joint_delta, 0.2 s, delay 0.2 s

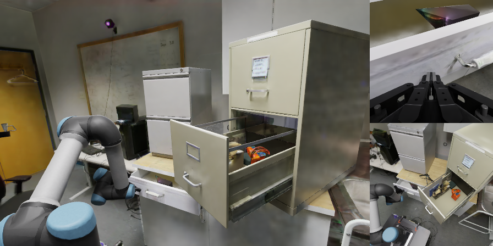R joints -148 -34 114 -203 -127 43, 522 313 -93, 68 -28 -67, -38 -93 1, 1. Camera -202 -540 591, 82 52 -22, 52 -85 -5

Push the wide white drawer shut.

R485509463519508484499
